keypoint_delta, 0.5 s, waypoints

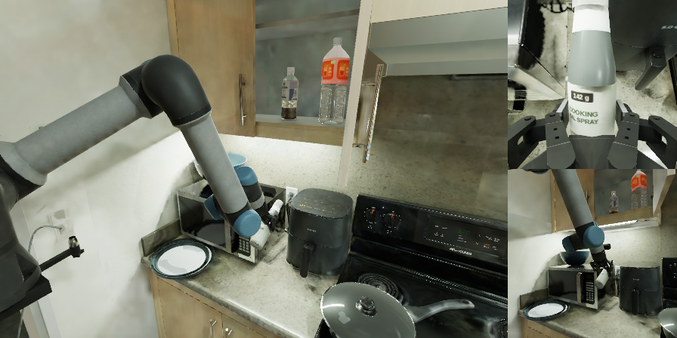R 45 526 892, 27 89 38, 84 -2 -54, 50. Camera 788, 0 30 95, 100 0 0

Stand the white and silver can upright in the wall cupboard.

R478329460588421549519422590
